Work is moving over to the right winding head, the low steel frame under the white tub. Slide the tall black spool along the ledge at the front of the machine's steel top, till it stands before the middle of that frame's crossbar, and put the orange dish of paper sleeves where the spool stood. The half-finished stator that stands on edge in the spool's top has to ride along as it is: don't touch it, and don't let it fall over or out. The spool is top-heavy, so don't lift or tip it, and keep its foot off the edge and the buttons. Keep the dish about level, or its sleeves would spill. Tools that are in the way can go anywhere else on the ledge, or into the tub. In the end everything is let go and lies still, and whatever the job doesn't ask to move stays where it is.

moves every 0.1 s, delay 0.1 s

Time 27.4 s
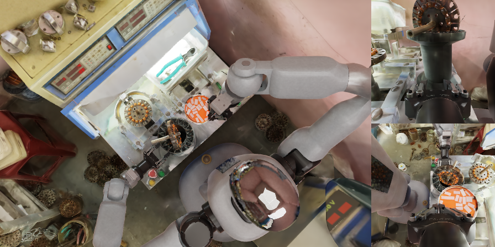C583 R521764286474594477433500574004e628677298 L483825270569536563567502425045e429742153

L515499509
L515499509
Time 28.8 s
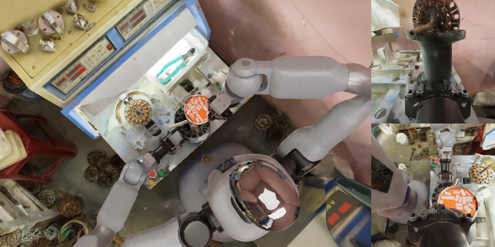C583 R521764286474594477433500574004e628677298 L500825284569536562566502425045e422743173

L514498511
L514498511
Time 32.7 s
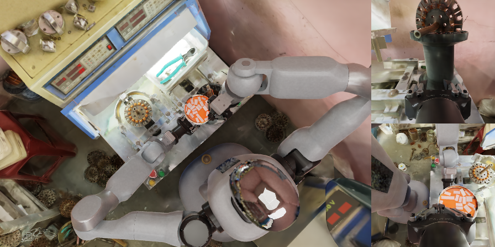C583 R521764286474594477433500574004e628677298 L518824304570535562566502425045e419745200

Re495486483 L468492463
Re494482477 L463490455
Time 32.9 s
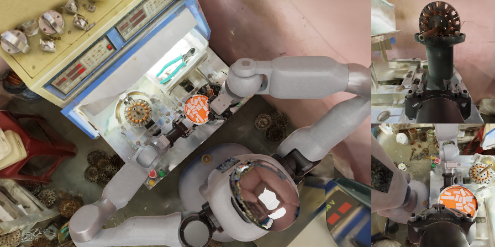C583 R521764286474593476433500574004e627675296 L510821297570535562566502425045e419742187

R500500503 L459490454498499501540
L458489455497499502540
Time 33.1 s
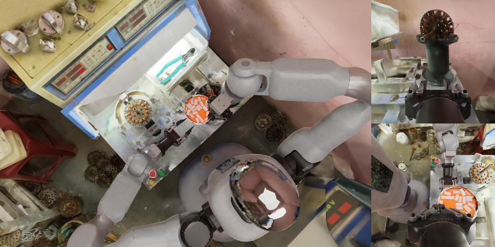C583 R521764286474594477433500574004e627674293 L503819290569536563566502425050e421741176

R488500488e482479477 L458489455497500503540
R477500477e468470469 L457489456496500504528
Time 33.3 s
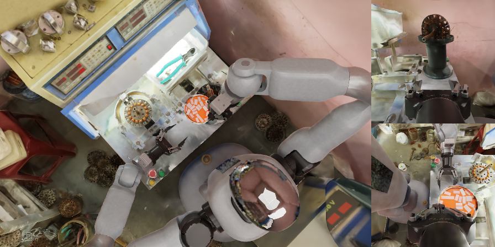C583 R520764285474594476433500574004e625672292 L493816280569538562566502425080e426740160

R467502469 L456490457496500504516
R458502461 L454488459496499504507
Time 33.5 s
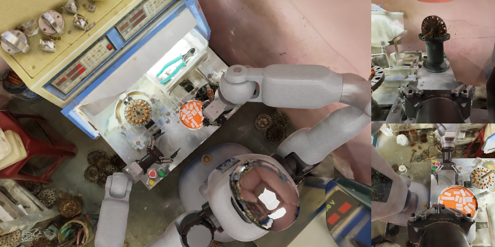C583 R514764280474594476433500575004e618667287 L484814271568542560566502425097e434743146

R457512459 L453489459496499504500
R457521461e442482475 L454489458496499504500
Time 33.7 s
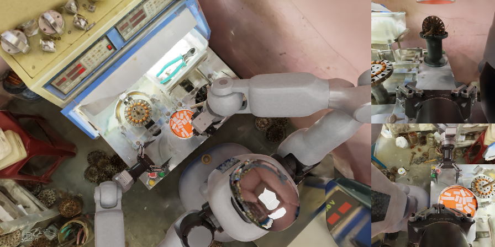C583 R502765269473594477433500575004e605662284 L473810260566546559565502424100e444748134

R466537467e442489482 L453490458496499504500
R472548476 L453489458496499504500
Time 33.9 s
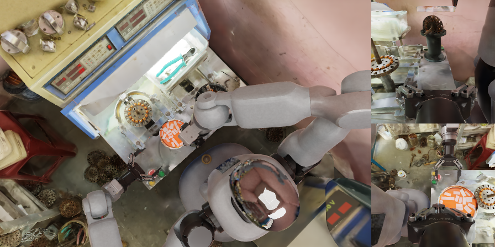C583 R496770263473594477433500574004e596660282 L465809253565549558565502424100e448750130

R485559484 L452489458495499505500
R493564489 L452489458496499505500
